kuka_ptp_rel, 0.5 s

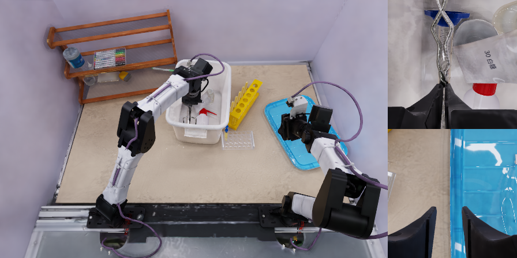R joints -15 71 35 -9 -24 -22, 316 -331 90, 72 22 -65, 29 -96 0, 30. L joints -35 136 126 -58 -20 -30, 450 39 85, 46 8 -88, -1 -100 -9, 4. Camera -143 6 898, 50 2 -87, 0 -100 -2

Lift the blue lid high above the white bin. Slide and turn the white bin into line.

R: GRIP(30.3)
L: PTP_REL {A1 -0.05, A2 -0.05, A3 0.07, A4 -0.17, A5 -0.15, A6 -0.32}
L: GRIP(33.8)
